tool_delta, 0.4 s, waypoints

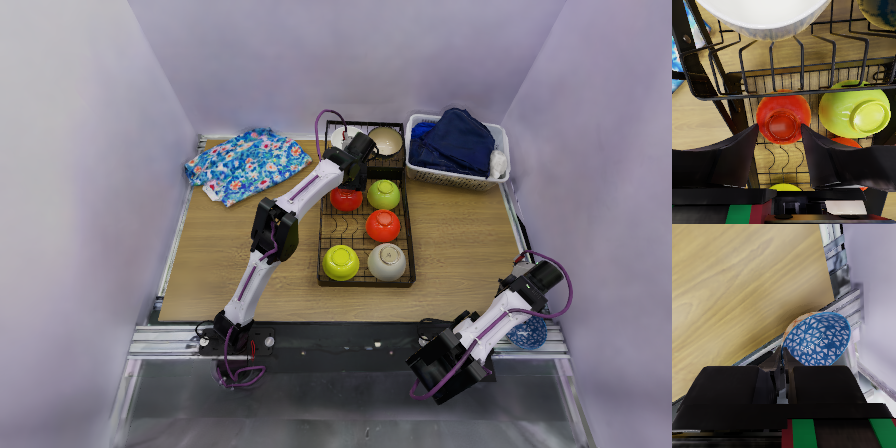R 466 893 223, 36 91 19, 85 -24 -47, 4. L 38 855 631, 2 82 57, 100 3 -8, 67. Camera 949, 1 87 49, 100 -1 0

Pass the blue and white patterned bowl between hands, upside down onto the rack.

R514500464504499500496 L510499475496499498501
